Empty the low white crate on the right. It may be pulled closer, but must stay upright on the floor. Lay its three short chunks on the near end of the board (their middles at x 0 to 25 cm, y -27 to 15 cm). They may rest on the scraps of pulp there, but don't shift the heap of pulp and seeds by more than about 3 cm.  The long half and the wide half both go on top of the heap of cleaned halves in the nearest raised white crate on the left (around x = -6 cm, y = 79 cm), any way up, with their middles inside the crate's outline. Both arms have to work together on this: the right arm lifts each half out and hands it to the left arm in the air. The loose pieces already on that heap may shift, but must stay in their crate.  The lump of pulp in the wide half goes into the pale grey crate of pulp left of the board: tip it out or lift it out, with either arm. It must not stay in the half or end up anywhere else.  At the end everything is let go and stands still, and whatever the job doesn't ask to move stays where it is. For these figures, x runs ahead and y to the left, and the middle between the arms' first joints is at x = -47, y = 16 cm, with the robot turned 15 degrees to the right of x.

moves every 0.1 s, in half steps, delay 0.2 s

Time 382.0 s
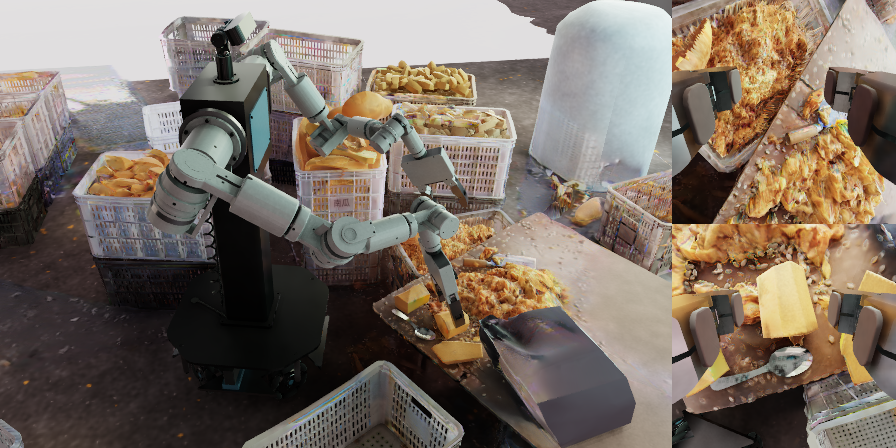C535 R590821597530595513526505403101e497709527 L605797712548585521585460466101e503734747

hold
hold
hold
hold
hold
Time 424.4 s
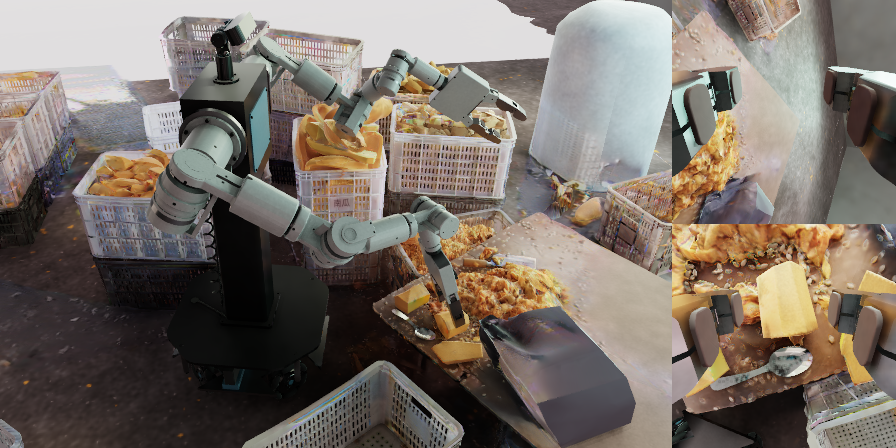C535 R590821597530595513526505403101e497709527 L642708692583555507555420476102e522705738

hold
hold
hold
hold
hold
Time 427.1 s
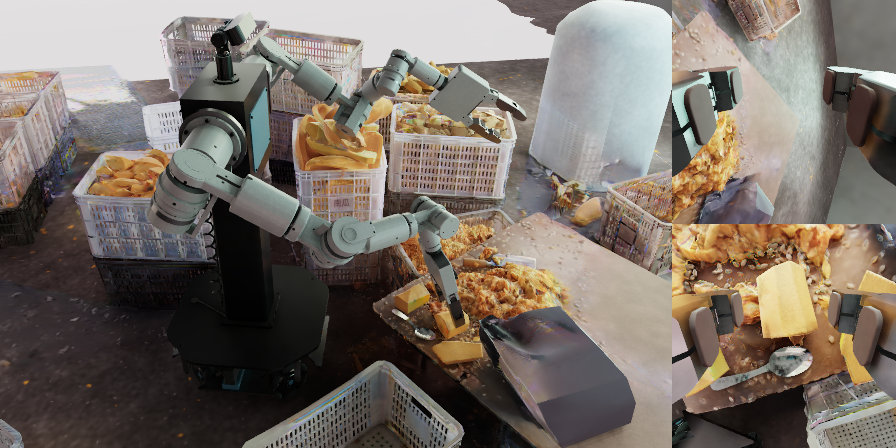C535 R590821597530595513526505403101e497709527 L642708692583555507555420476102e522705738

hold
hold
hold
hold
hold
hold
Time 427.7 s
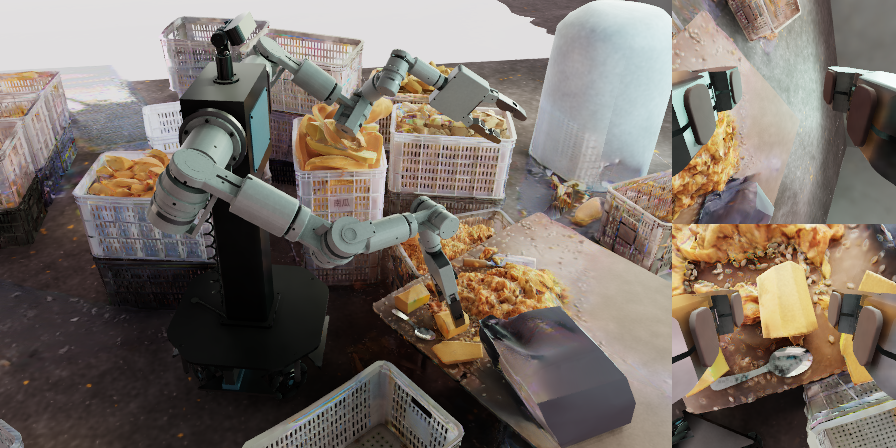C535 R590821597530595513526505403101e497709527 L642708692583555507555420476102e522705738

hold
hold
hold
hold
hold
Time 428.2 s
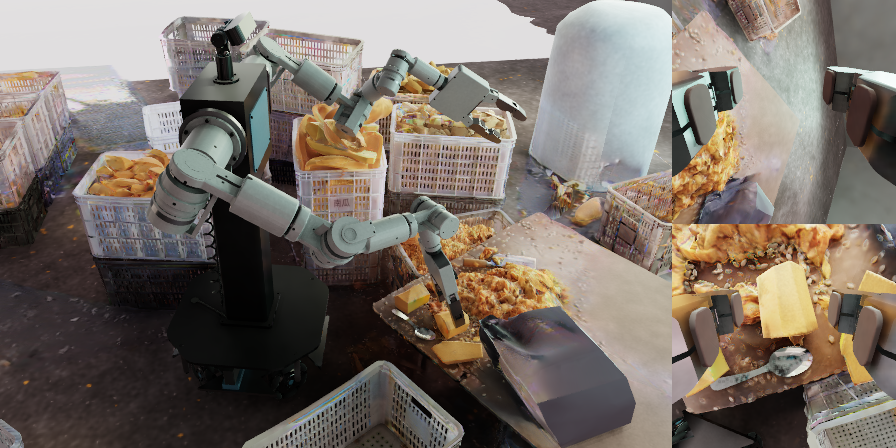C535 R590821597530595513526505403101e497709527 L642708692583555507555420476102e522705738

hold
hold
hold
hold
hold
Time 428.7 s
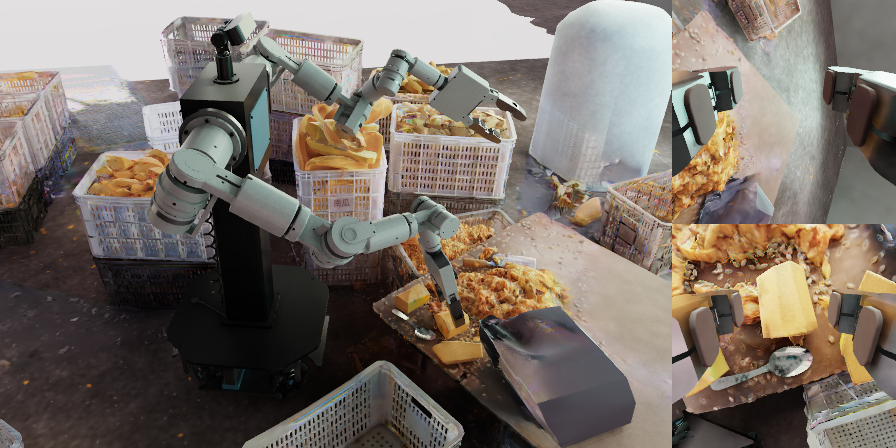C535 R590821597530595513526505403101e497709527 L642708692583555507555420476101e522705738

hold
hold
hold
hold
hold
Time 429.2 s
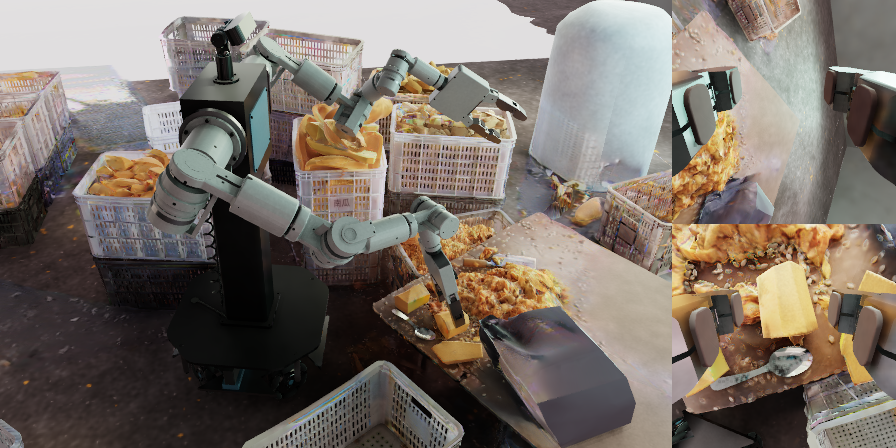C535 R590821597530595513526505403101e497709527 L642708692583555507555420476100e522705738

hold
hold
hold
hold
hold
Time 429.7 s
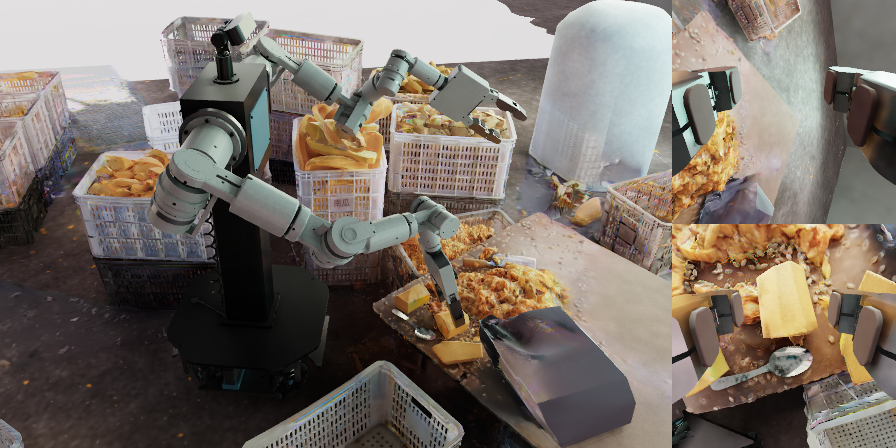C535 R590821597530595513526505403101e497709527 L642708692583555507555420476101e522705738

hold
hold
hold
hold
hold
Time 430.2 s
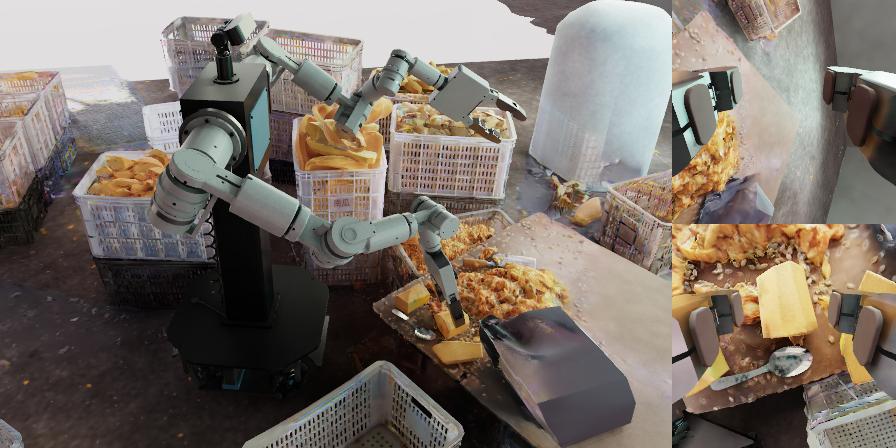C535 R590821597530595513526505403101e497709527 L642708692583555507555420476100e522705738

done
